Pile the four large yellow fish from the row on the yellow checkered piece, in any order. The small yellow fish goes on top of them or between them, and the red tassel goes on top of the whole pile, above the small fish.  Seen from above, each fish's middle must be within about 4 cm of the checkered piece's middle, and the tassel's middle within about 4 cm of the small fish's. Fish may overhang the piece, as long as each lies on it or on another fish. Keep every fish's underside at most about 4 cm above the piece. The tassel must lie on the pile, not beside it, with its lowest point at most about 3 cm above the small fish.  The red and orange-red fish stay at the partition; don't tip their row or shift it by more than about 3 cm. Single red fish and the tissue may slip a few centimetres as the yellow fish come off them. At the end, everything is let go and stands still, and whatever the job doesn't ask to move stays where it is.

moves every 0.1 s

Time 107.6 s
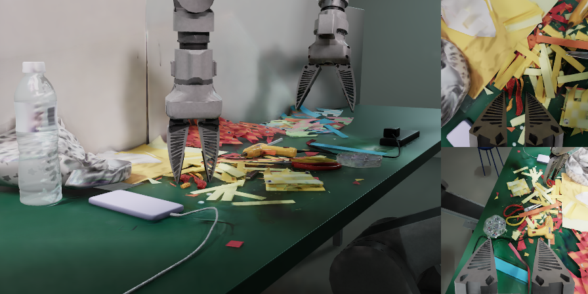C510 R562534545487593465406499533119e653436589 L485559481498600509599500517051e524422423

hold
hold
hold
L500500500500499500495
L500500500500499500495
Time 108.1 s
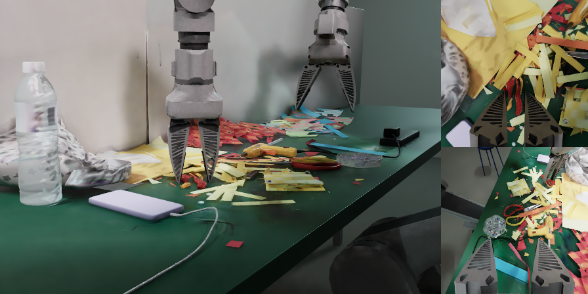C510 R562534545487593465406499533119e653436589 L486558481498600509599500517048e524422423

L500500499500500500490
L500499499500500500490
L500500500500500500490
L499500500500500500490
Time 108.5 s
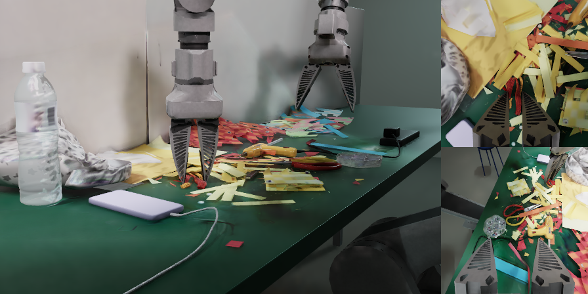C510 R562534545487593465406499533119e653436589 L486558481499600509599500517032e524422423

L499500500500500500490
L500500500500500500490
L500500500500500500490
L500500500500500500490
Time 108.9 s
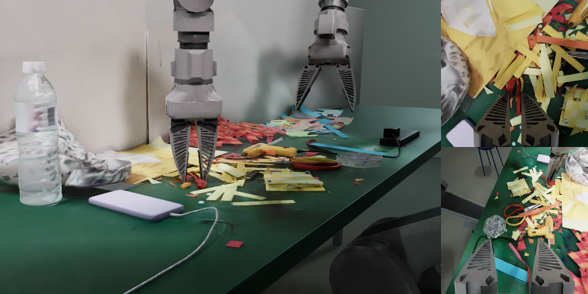C510 R562534545487593465406499533119e653436589 L485558481499600509598500517028e524422423

L500500500500500500495
L500500500500500500495
L502498494500500500495
L503497489500500500505
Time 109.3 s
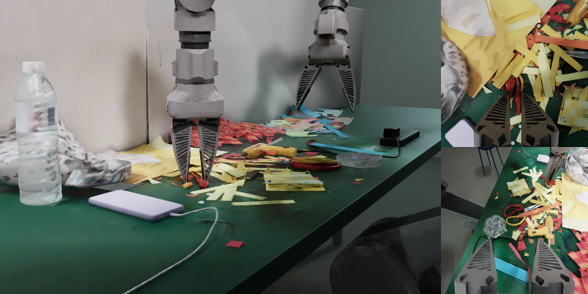C510 R562534545487593465406499533119e653436589 L487558480499600509599499517029e524422421

L503496482
L503496481
L502496484
L501486489
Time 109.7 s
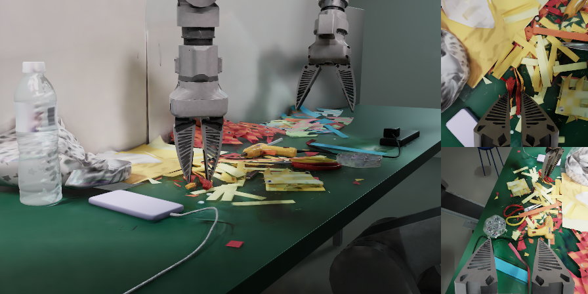C510 R562534545487593465406499533119e653436589 L488556474499600509599499517029e525420415

L501476490
L499482495
L499494498
hold
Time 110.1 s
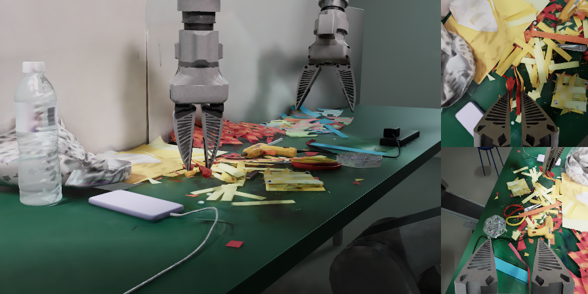C510 R562534545487593465406499533119e653436589 L488551472498600509599500517029e526417412

L500500498
L500500498
L500500498
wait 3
L518488501
L536475502
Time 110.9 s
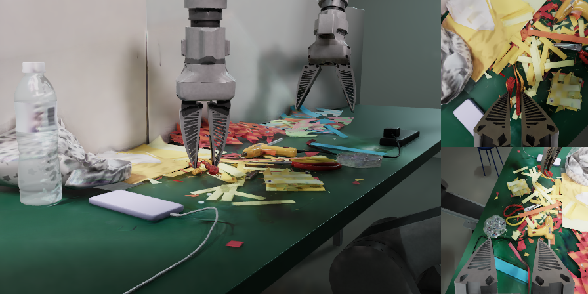C510 R562534545487593465406499533119e653436589 L493548472499600509598500517029e527416410

L539480504
L535492502
L535498502500499500500e503493495
L522499502e503491501
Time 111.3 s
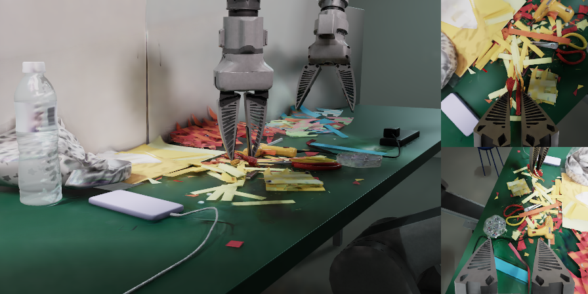C510 R562534545487593465406499533119e653436589 L508545471500600508598499518029e529413405

L518496507
L528497508
L535499506
L522499504
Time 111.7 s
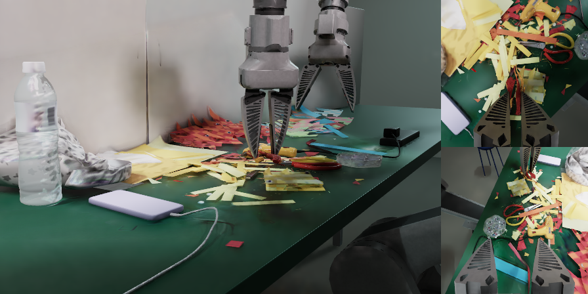C510 R562534545487593465406499533119e653436589 L519545473499600508598500518029e529412405

L521503504501499500500
L529508505e500497505
L527507505e500497506
L518512507
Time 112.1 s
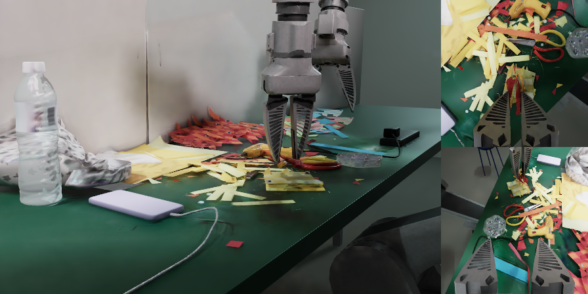C510 R562534545487593465406499533119e653436589 L529548473499600508598500519029e529412406

L516521504
L514518501
L506511501
L501509502
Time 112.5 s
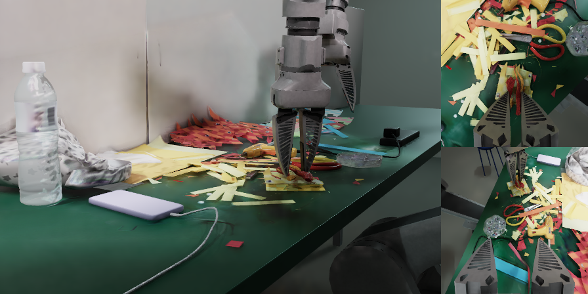C510 R562534545487593465406499533119e653436589 L533553474499600509598499519029e528414408

L500506502500499500522
L500503502500499500522
L500501502500499500514
hold
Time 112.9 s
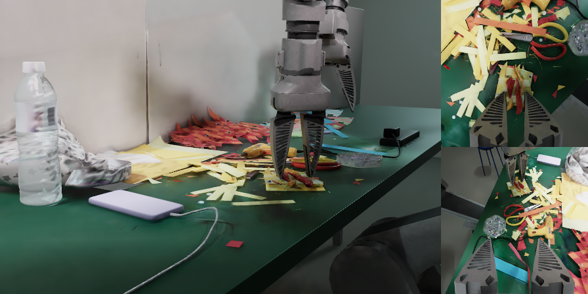C510 R562534545487593465406499533119e653436589 L533554474499600508598500519049e527415408

hold
hold
hold
L500493500
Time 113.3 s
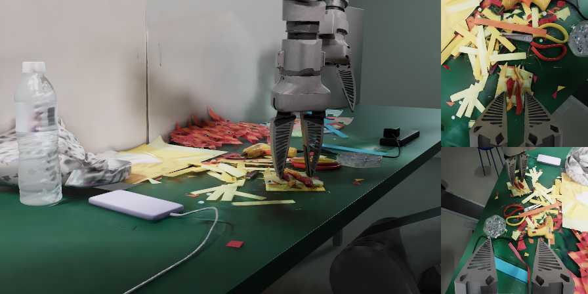C510 R562534545487593465406499533119e653436589 L533554474499600508598499520049e528414408

L500485500
L499477500
L498472500
L497481501e504495491
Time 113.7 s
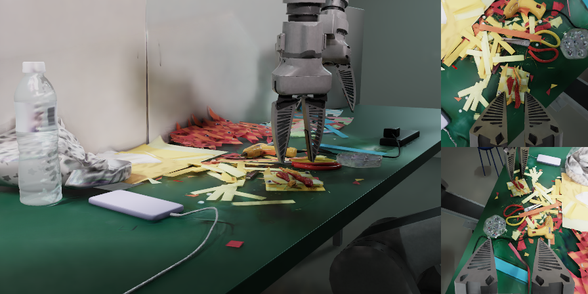C510 R562534545487593465406499533119e653436589 L533546475499600509598499520049e529411406

L498492501e501501494
L502501497
L501500498
hold
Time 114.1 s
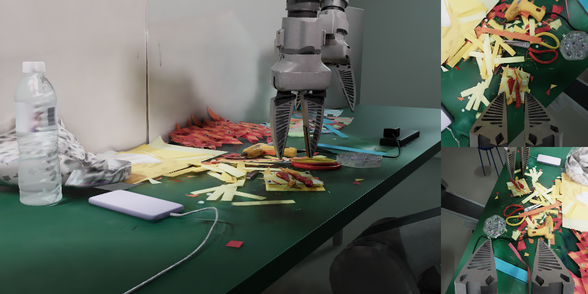C510 R562534545487593465406499533119e653436589 L533545474499600509598499520049e530411405

hold
L501477498500501500536
L501455496500501500536
L497444498501500501540
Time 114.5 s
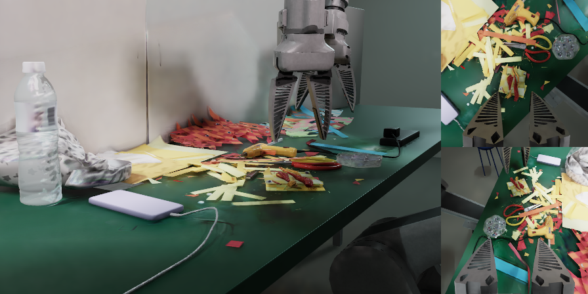C510 R562534545487593465406499533119e653436589 L535534473500600508598498520088e532406402

L495443498501500502539
L495465499501500502526
L494487501501500502509
L498498500
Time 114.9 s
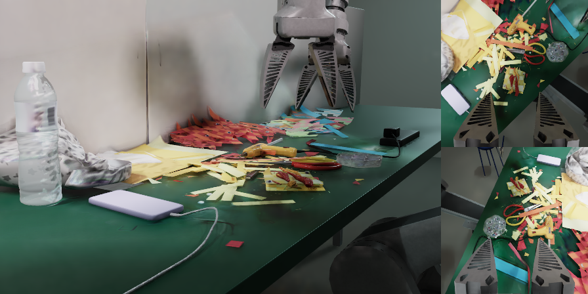C510 R562534545487593465406499533119e653436589 L533523473499600509598499520118e536400398

hold
hold
hold
hold
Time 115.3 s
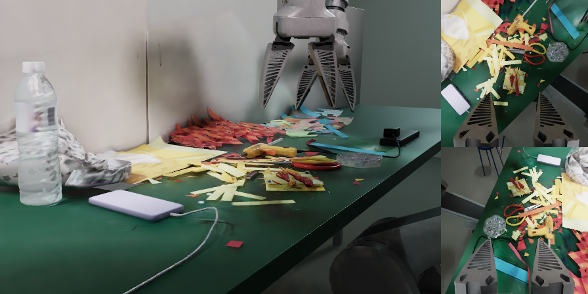C510 R562534545487593465406499533119e653436589 L533523473499600509598500520118e536400398

hold
hold
hold
hold
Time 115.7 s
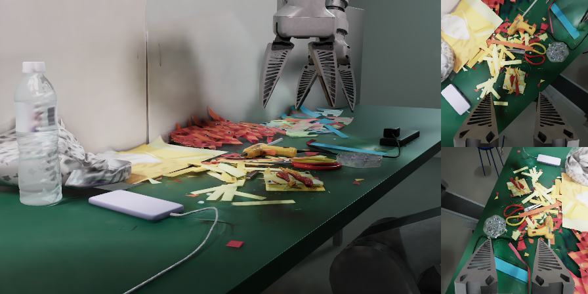C510 R562534545487593465406499533119e653436589 L533523473498600509598500520118e536400398

hold
hold
hold
hold
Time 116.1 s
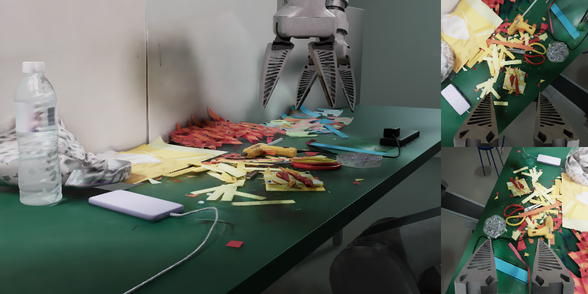C510 R562534545487593465406499533119e653436589 L533523472499600509598500520118e536400398

done
